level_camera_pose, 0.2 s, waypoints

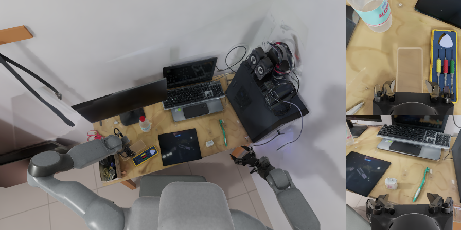R 368 1233 276, -40 70 59, 83 0 56, 85. L -259 1381 316, 21 96 16, 59 1 -81, 70. Camera 1406, 0 93 37, 100 0 0
R592808319460570559583500556085 L435845329521596516559501419070

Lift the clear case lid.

R592808319461571559583500556086 L435848329521597515560500420029
